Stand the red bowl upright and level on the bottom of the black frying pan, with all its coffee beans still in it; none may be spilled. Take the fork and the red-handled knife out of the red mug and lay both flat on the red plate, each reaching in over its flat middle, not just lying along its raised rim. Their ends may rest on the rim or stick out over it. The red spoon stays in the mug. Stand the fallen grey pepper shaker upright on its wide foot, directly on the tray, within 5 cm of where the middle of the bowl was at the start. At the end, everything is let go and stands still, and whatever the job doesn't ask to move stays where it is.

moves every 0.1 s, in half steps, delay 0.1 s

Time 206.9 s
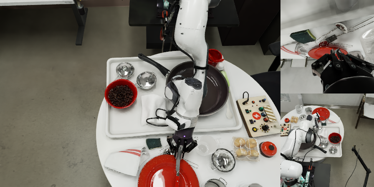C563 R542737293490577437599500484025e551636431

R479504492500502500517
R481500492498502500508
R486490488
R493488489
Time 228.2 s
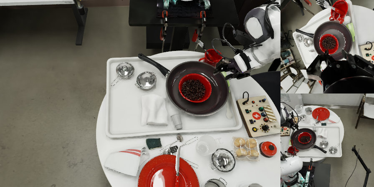C563 R587699374466593515591537479058e584559452

R500504498
R500504498
R500504498
R500504498
R500504498
R500504498e502504498
R502506502502498498500e500502498
R505506507505496493500e496500498
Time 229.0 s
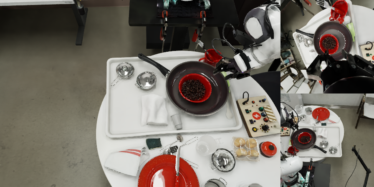C563 R587699374466593516590537479058e584559452

R508508515507492489500e490496501
R513510525510486483500e482490502
R518510536513482474500e476486505
R521506544516480468500e471480508
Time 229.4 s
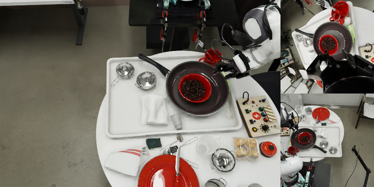C563 R588701376468593517593534484058e583559451

R524500549516478464500e465474514
R527492553516476462500e460468519
R529488559513474460500e456462523
R529484561511470456500e455460528
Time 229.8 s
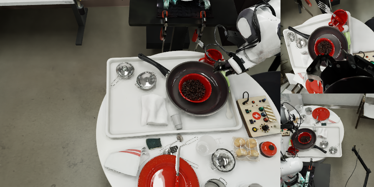C563 R591704383480596521598521497058e579558451

R530480563509468455500e455458532
R528478565507466455500e456456535
R524474566503466455500e456456539
R522472564499464456500e457456541
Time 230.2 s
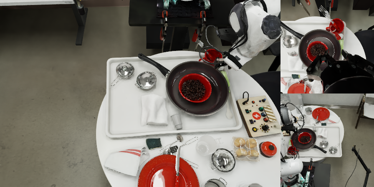C563 R595704391496597524599500514058e573554454

R518470564495464456500e457456545
R512468563491464459500e460456549
R505468562489462461500e462456551
R501468560486462465500e466458552
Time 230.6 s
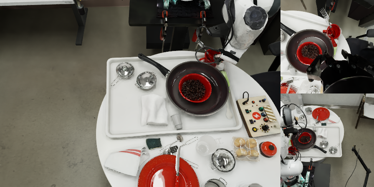C563 R597702399512597523593481531058e568550458

R495470559482464468500e470458556
R489470558480464470500e473460558
R481472559479464474500e477460559
R475474557477466479500e481462559
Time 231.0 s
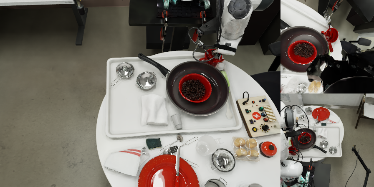C563 R597700407522596519582471549058e563545463

R470476556476466483500e485464560
R464478555476468487500e489466560
R460480553477468491500e493468559
R458482551477470493500e497470557
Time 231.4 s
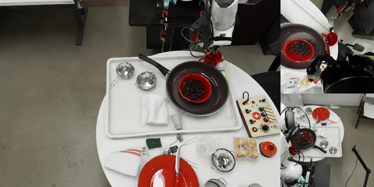C563 R593699415527595514571470564058e561542469

R456484550477472497500e498472555
R453486548480474498500e502474552
R453488546480476500500e504476550
R455488542482478502500e508478547
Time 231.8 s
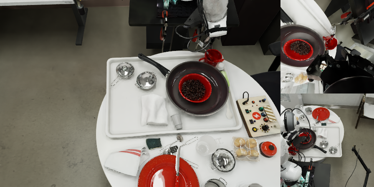C563 R587699422527596510561475575058e559539473

R458488537484480502500e509480543
R462488533486482504500e509482541
R467488526486484504500e510486537
R472488519488488503500e510488531
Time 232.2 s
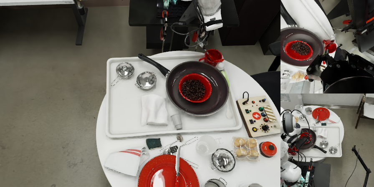C563 R582700428525597507554480582058e560538477

R479490511490492501500e509490527
R484490504492494501500e509492521
R490490499494496501500
R492490497
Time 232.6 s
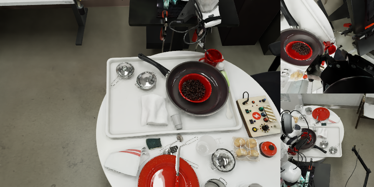C563 R580699430524597506552482583058e560537478

R494490497
R494490497
R494490497
R496492498
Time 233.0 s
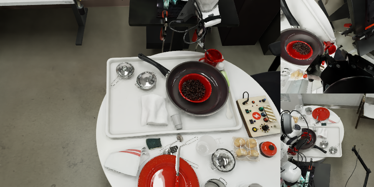C563 R579699429524597505551483584058e560537479

R498496500
hold
hold
R504500502
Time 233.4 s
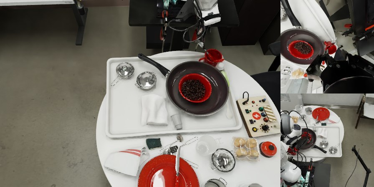C563 R579698429524597504551484584058e561537480

R504500500
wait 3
R505528505498502500500
R509556511494502501500
R508574515494502503500
R508586517
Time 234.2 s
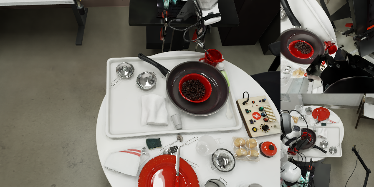C563 R580701430522597500552488585058e559539476

R506590513
R504588503
R507578495
R509568491499504494500e404594407
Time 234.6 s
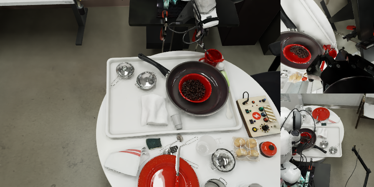C563 R579711434520598501552488585058e551546463

R511554489500504496500e421580429
R511542489
R510530487
R508522485
